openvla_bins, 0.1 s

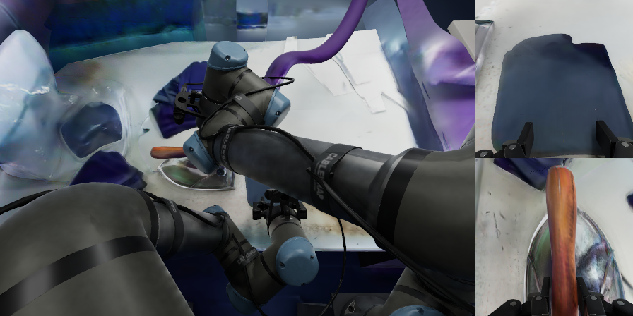R -105 -19 740, -31 58 75, -1 -79 61, 31. L 112 125 764, 2 -23 97, 100 -2 -3, 70. Camera 747, -3 -47 -88

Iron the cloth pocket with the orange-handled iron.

130 126 124 128 128 128 0 128 128 128 128 128 128 204
